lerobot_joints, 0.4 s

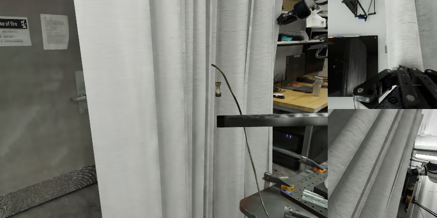R joints 21 -43 -42 -138 10 158 -42, 518 -215 579, 86 12 -50, -13 99 2, 6. Camera -302 865 548, 83 -47 -30, -50 -87 0
{"j1.pos": 20.8, "j2.pos": -42.8, "j3.pos": -42.3, "j4.pos": -137.9, "j5.pos": 9.9, "j6.pos": 158.0, "j7.pos": -41.9, "grip.pos": 7}

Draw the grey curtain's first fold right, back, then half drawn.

{"j1.pos": 25.1, "j2.pos": -34.3, "j3.pos": -51.4, "j4.pos": -129.2, "j5.pos": 10.8, "j6.pos": 161.4, "j7.pos": -42.4, "grip.pos": 0}
